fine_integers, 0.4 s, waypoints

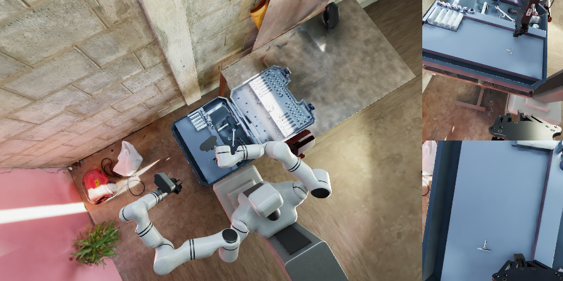R 323 61 61, 0 0 -100, 17 -99 0, 3. L 314 325 128, 1 -41 -91, -97 -24 10, 19. Camera 320 122 1086, 11 -6 -99, -51 -86 0
32274,6143,6146,-31278,-2622,5,308,31390,32465,12807,22105,-17001,3691,1906

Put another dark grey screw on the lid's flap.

32343,6229,8584,-31239,-2610,-71,0,31400,32479,12817,22115,-16972,3680,1923
